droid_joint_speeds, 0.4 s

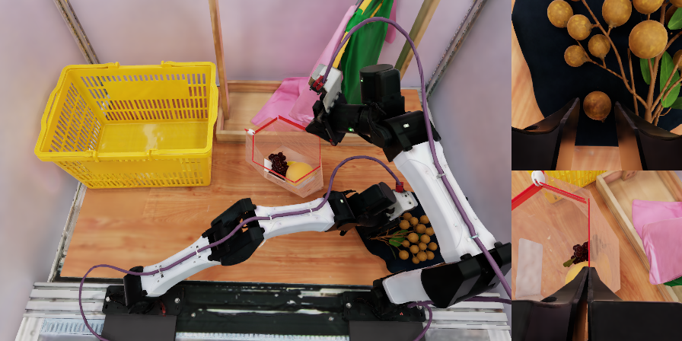R joints 21 80 91 -45 -32 -25, 324 -100 331, 46 74 -49, 86 -50 6, 1. L joints -71 150 130 -22 0 1, 216 -314 38, 24 -70 -67, -95 -33 0, 38. Camera -167 0 971, 51 3 -86, 3 -100 -1

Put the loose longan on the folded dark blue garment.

[0.00, 0.00, 0.00, 0.00, 0.00, 0.00, 1.00, -0.01, -0.31, -0.18, -0.12, -0.03, -0.02, 0.58]
